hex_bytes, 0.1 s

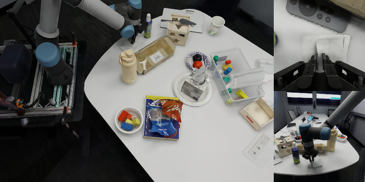R -28 1079 939, -6 99 -12, -52 -13 -85, 10. Camera 1116, 0 89 46, 100 0 0

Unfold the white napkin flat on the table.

7FD82D7BC80A801804FE9
